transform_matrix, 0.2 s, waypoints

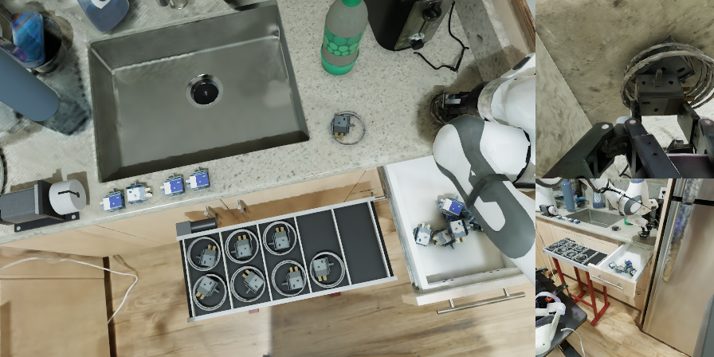R 816 -218 54, 47 -2 -88, 3 100 0, 40. Camera 444 181 850, 26 5 -97, -4 -100 -6
matrix: -0.882 0.026 0.470 0.816 0.021 1.000 -0.017 -0.218 -0.471 -0.005 -0.882 0.054; gripper: 0.040

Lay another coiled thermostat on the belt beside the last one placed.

matrix: -0.887 0.026 0.461 0.813 0.024 1.000 -0.012 -0.218 -0.461 0.000 -0.887 0.054; gripper: 0.000
